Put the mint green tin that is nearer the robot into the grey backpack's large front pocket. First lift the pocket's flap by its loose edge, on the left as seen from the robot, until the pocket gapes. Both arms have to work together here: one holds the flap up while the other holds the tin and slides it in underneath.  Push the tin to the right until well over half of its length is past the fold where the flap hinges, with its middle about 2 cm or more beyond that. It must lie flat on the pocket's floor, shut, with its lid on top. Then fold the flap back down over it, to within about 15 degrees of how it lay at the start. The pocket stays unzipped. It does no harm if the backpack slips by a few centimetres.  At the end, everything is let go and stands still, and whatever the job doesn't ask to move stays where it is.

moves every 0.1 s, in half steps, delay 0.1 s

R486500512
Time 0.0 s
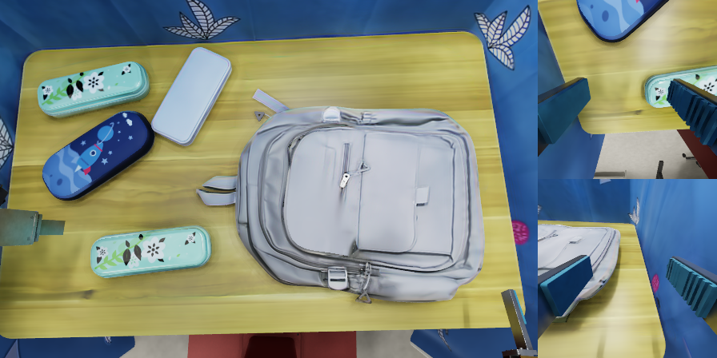C579 R595630230504537593600496498074e585595095 L402631254501600502600499494075e384602215

R473498524499498501500 L497502497
R451496547e519550544 L497502497
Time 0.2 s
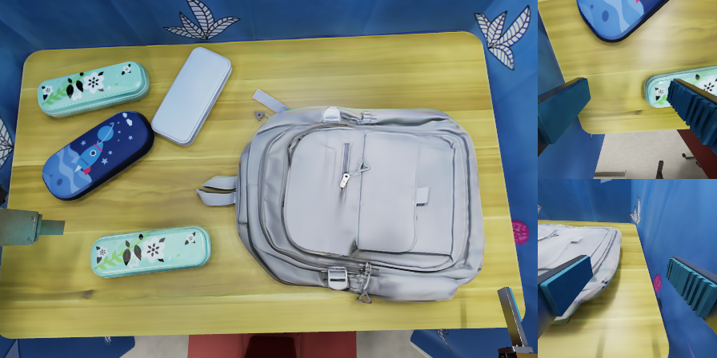C579 R593631231503538593600496498074e585596097 L402631254501600502600499494075e384602215

R432496565499496501500
R426494570499494501500 L497502497
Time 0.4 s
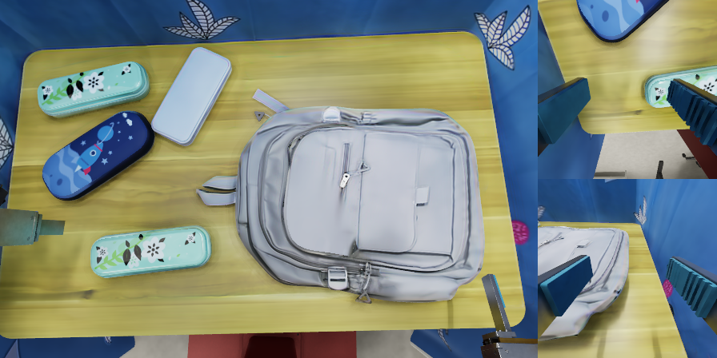C579 R584631239501539592600497500074e586605104 L402631254501600502600499494075e384602215

R426494570497494503500 L497502497
R427494561499494501500
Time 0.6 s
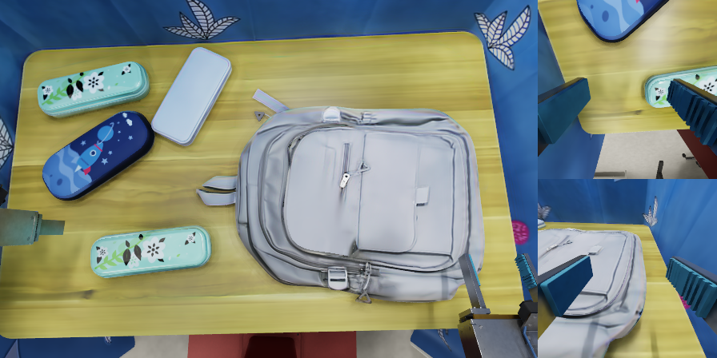C579 R578631245499540592600497502074e586610111 L402631255501600502600499494075e384602215

R429494553500496503500e498546582
R426496545496494501500e503540581
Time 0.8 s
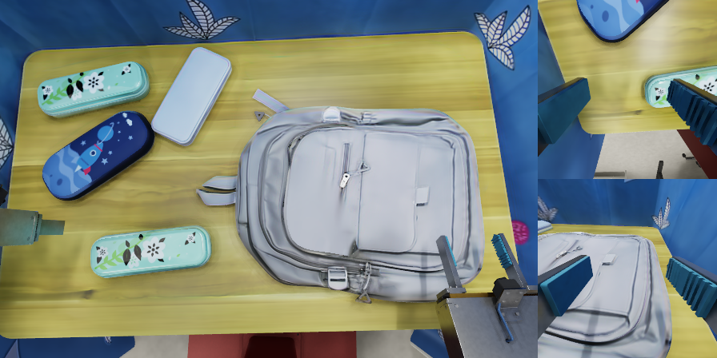C579 R570631251497540592600499504074e585616120 L402631255501600502600499494075e384602215

R424494538494492497500
R420496528489490489500
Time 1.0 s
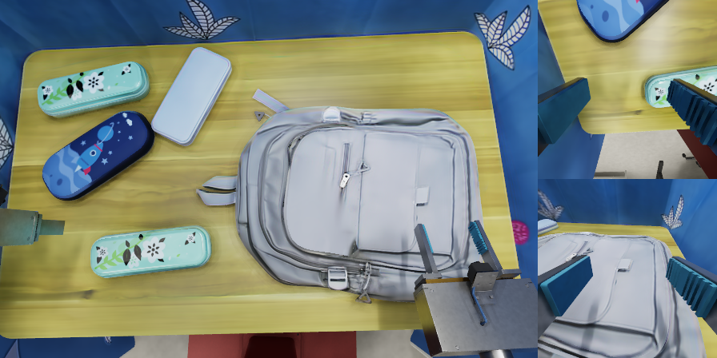C579 R562631255495542590600498507074e584621129 L402631255501600502600499494075e384602215

R418498521483484480500e482528613
R415498513480484481500e483522620
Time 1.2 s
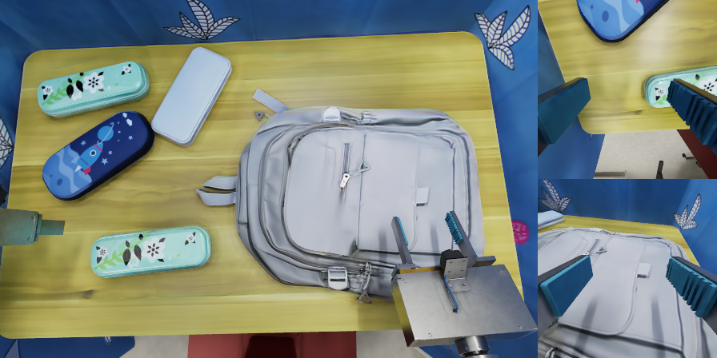C579 R553631258493548587599493512074e580623138 L402631255501600502600499494075e384602215

R415498507480484478500
R412498498478484479500
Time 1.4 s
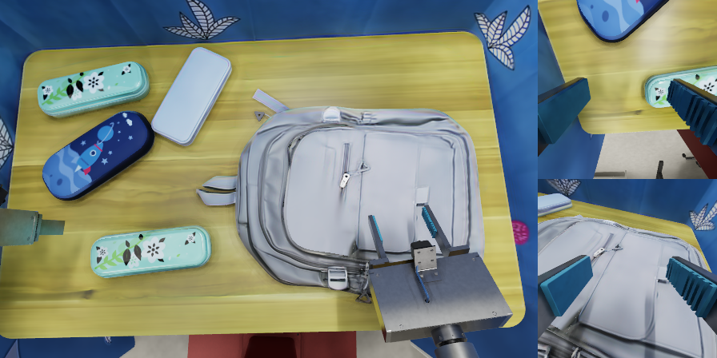C579 R544632259492556583597486519074e577625150 L402631255501600502600499494075e384602215

R414498491478484479500e433486586
R415500490478484479500
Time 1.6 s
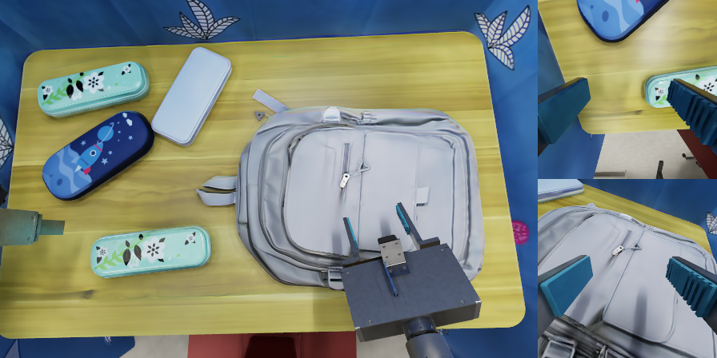C579 R531632258491565575593478529074e568624162 L402631255501600502600499494075e384602215

R418498490478484479500
R419498488480484481500e446466576
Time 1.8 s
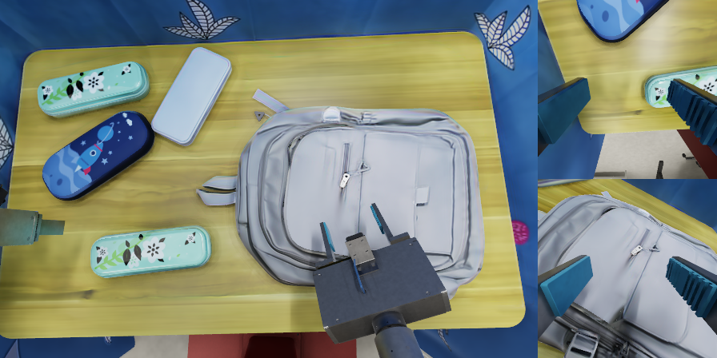C579 R525633257493571570590474535074e563622168 L402631255501600502600499494075e384602215

R423498490483484480500e472460598
R439498494486488483500
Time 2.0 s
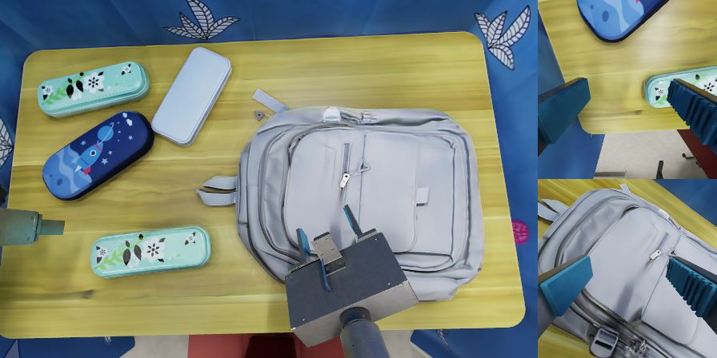C579 R515633256493577564585471543074e557618177 L402631255501600502600499494075e384602215

R452496495488490486500
R467496496493492490500
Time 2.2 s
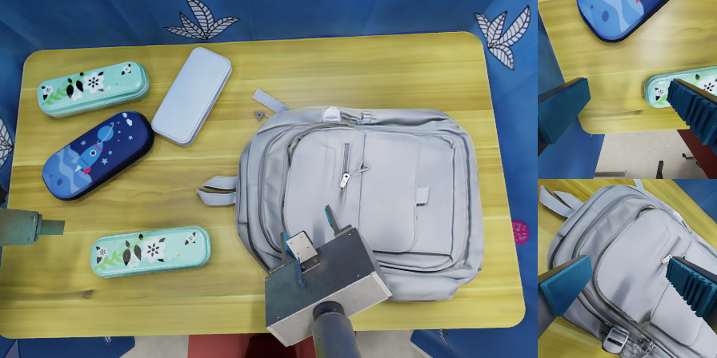C579 R509634255495580559581469549074e556614186 L402631255501600502600499494075e384602215

R484496499497496494500e505476544
R493498499
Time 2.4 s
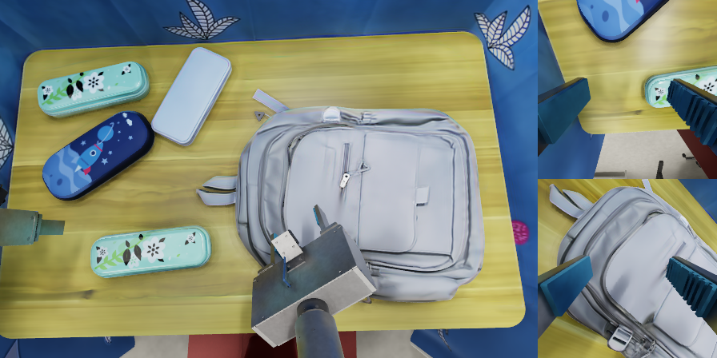C579 R506633255496582557579468552074e556610192 L402631254501600502600499494075e384602215

hold
hold
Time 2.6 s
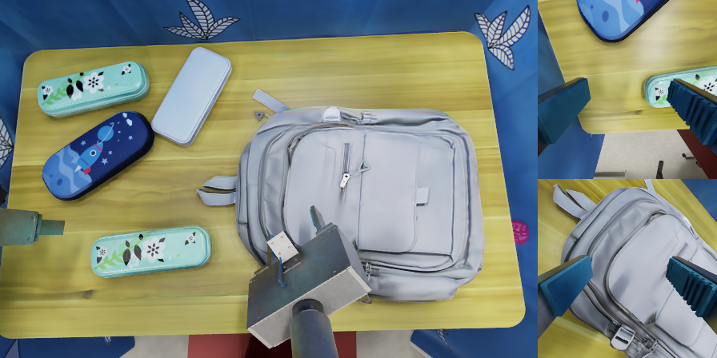C579 R505633254496582557579467552074e556609194 L402631254501600502600499494075e384602215

hold
R507510504
R514522508
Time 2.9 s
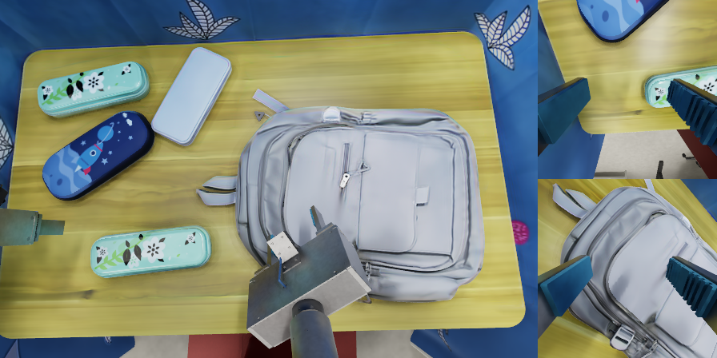C579 R506634255497582557579467552074e557610194 L402631254501600502600499494075e384602215

R516536510e537504516
R514544511e544502521
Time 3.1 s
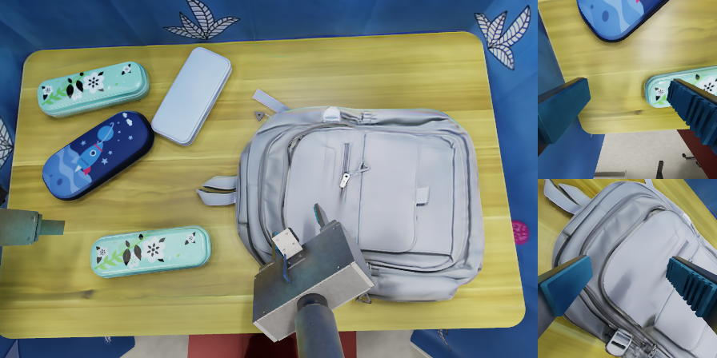C579 R507637256497582557579467552074e559610195 L402631254501600502600499494075e384602215

R510536507
R504528501
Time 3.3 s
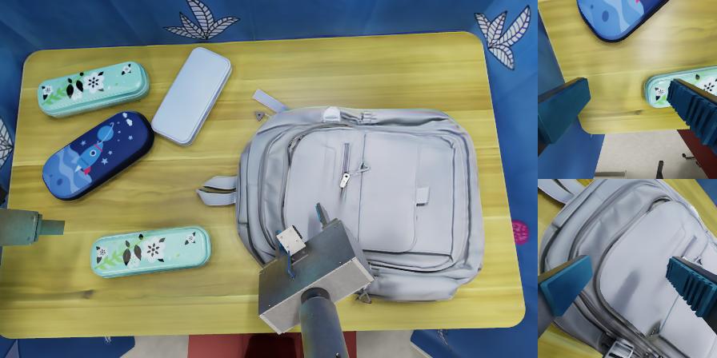C579 R509642257497582557579467552074e564611196 L402631254501600502600499494075e384602215

R500518500e516494515
R500510500e514488522
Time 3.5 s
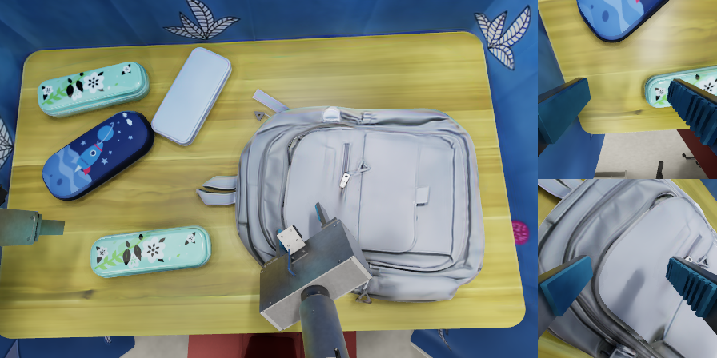C579 R509644257497582557579467552074e565611196 L402631254501600502600499494075e384602215

hold
hold
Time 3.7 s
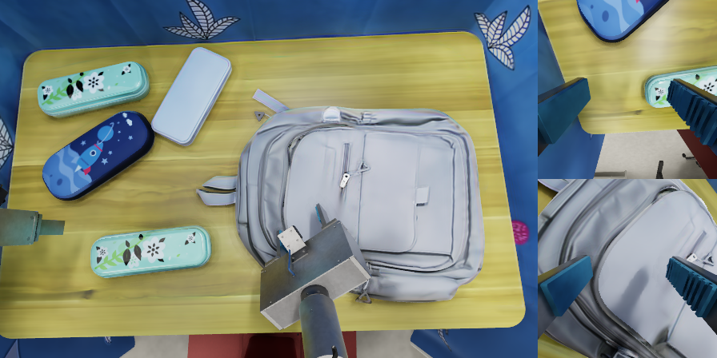C579 R509645257497582557579467552074e567611198 L402631254501600502600499494075e384602215

hold
hold
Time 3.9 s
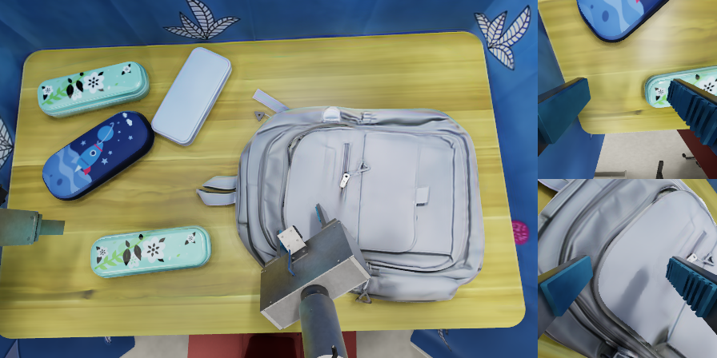C579 R509645257497582557579467552074e567610198 L402631254501600502600499494075e384602215

R501502499
R500504500
R500506500
R500506500e507492515
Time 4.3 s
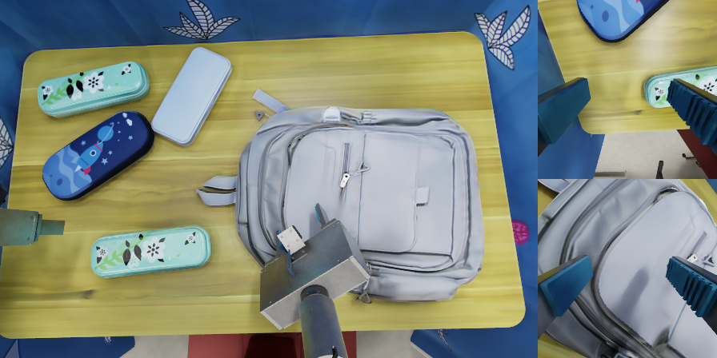C579 R509645257497582557579467552074e567610199 L402631254501600502600499494075e384602215

R500506500e509488520
R501504501
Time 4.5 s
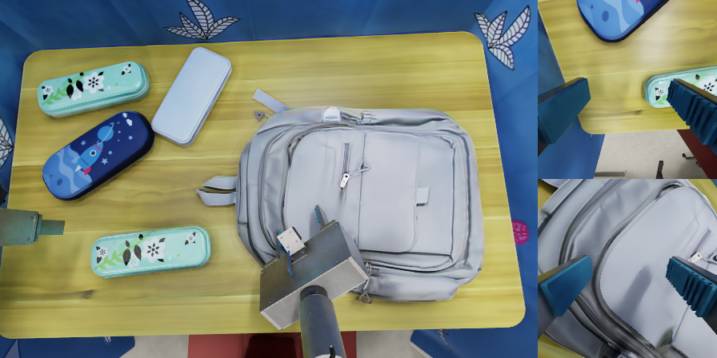C579 R509647256497582557579467552074e568610200 L402631254501600502600499494075e384602215

R500506500
R500506500
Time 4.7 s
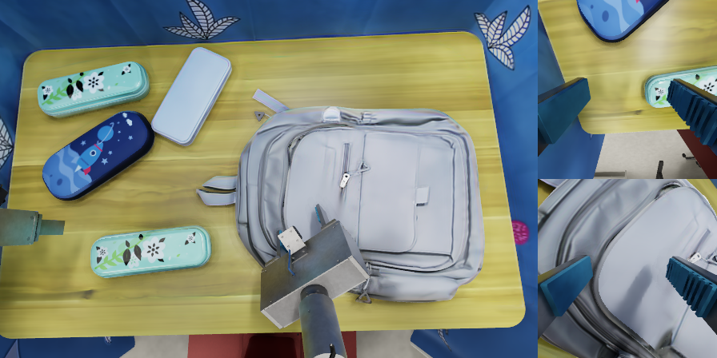C579 R509647257497582557579467552074e569609200 L402631254501600502600499494075e384602215

R500506500
R500506500e506490514
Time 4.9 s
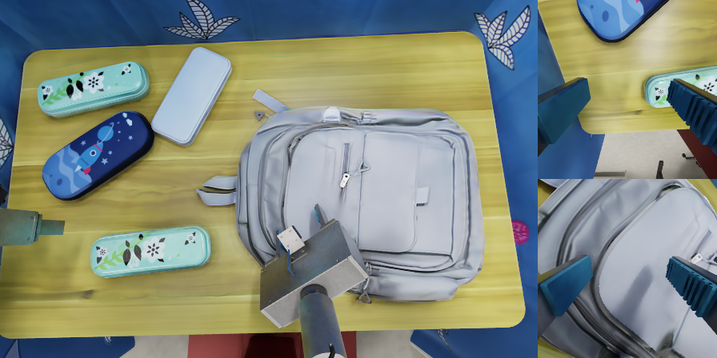C579 R509647257497582557579467552074e569609201 L402631254501600502600499494075e384602215

R500500500
R500500500
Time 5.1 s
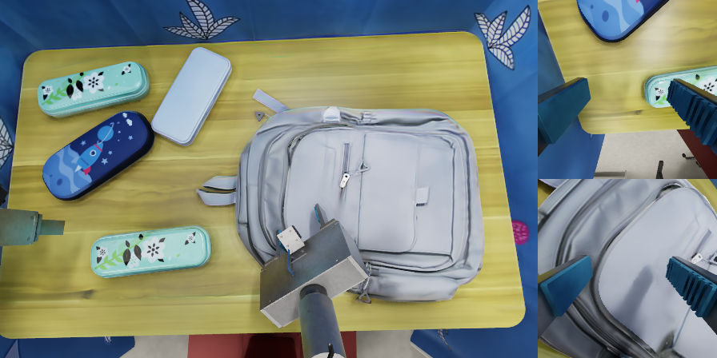C579 R509647257497582557579467552074e569609202 L402631254501600502600499494075e384602215

R501500499
R501498499
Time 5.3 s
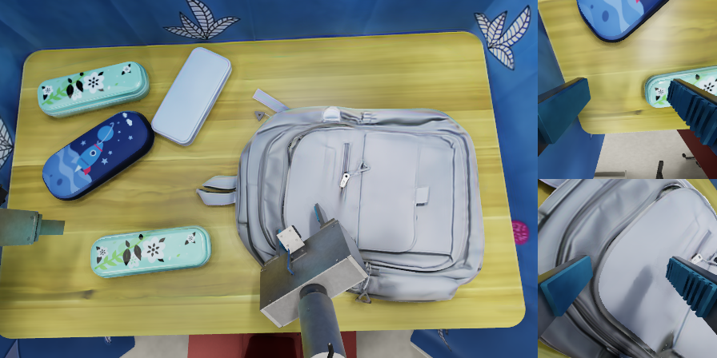C579 R509647257497582557579467552074e570608202 L402631254501600502600499494075e384602215

hold
R506500503
R510500507
R510500507
